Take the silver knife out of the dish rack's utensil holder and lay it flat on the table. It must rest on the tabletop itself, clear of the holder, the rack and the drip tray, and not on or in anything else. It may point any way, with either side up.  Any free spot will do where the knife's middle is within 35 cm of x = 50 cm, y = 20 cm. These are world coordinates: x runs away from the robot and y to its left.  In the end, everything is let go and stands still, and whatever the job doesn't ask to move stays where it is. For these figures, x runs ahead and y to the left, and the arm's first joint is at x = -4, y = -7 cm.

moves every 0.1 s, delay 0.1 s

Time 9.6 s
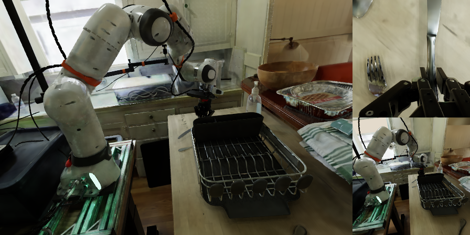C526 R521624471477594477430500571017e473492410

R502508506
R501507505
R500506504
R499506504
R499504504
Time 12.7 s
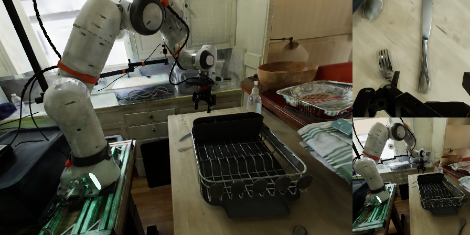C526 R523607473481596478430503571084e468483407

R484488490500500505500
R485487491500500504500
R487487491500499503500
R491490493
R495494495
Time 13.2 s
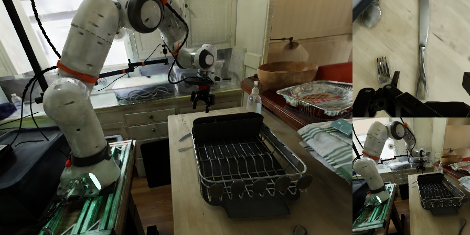C526 R520605471478595477430501572084e467482406

R498499498
hold
R501503502
R502503502
R503502503
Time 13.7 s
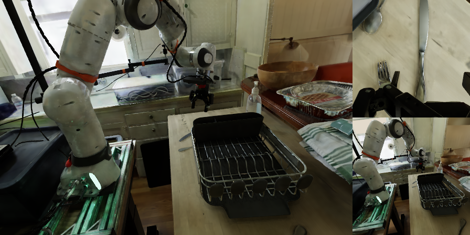C526 R518604469478595477429501571084e466480405

R503502503
R503502503
R503502503
R503502503
R503502503
R503502503
R503502503
R502501502
R501501502
R501500501
hold
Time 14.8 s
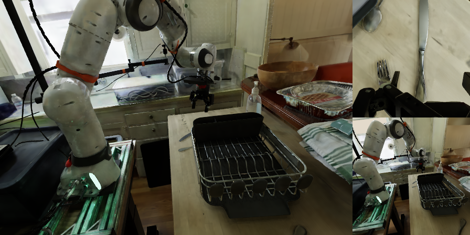C526 R519604470477595477430500571084e466481405

hold
hold
hold
hold
hold
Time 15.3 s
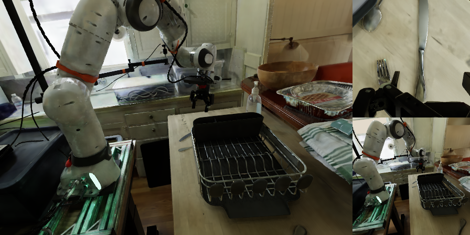C526 R519604470478595477429500571084e466481405

hold
hold
hold
hold
hold
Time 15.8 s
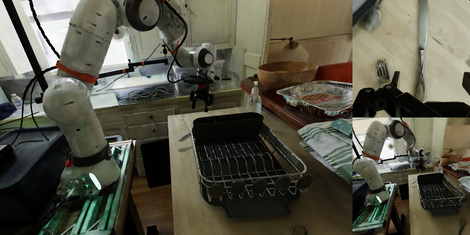C526 R519604470478595477429500571084e466481405

hold
hold
hold
hold
hold
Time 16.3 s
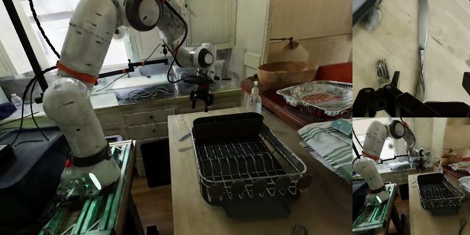C526 R519604470478595477429500571084e466481405

done
